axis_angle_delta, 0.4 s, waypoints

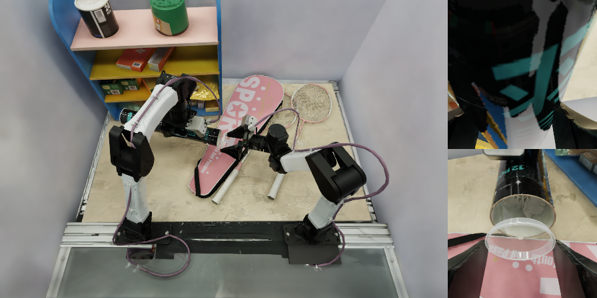R 311 6 155, 25 97 -3, 97 -25 -3, 66. L 369 217 156, 1 9 -100, -97 26 2, 66. Camera -166 10 954, 49 0 -87, 1 -100 0

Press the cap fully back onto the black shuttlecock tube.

right position: 0.6 0.7 0.9; rotation: 0.27 -0.96 -0.11 1.3; gripper: 2.6
left position: 0.0 0.0 0.0; rotation: -0.16 0.84 0.52 0.6; gripper: 2.5
